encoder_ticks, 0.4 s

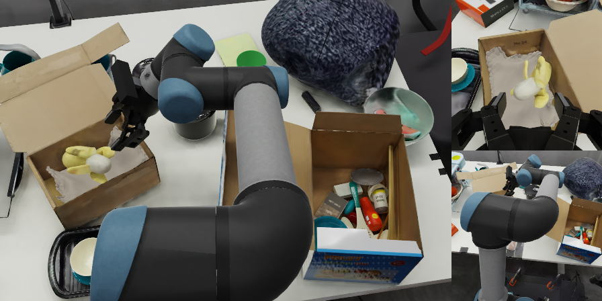R joints -186 -62 84 -99 -50 -112, 647 227 165, -10 66 -75, 98 18 3, 63. Camera 3 67 1052, 54 -7 -84, -12 -99 0
-67,1345,3000,919,1477,777,63

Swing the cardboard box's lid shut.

-118,1495,2798,1066,1572,934,63
